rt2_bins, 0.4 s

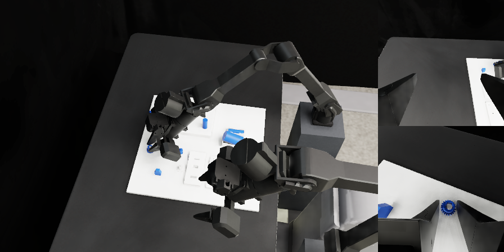R 534 -43 31, 63 23 -74, 35 -94 0, 23. L 352 249 284, 78 -1 -63, 0 -100 2, 86. Camera 321 694 1096, 8 -61 -79, -99 -13 0

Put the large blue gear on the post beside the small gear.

0 128 128 147 128 128 128 187 128 128 128 128 128 128 0
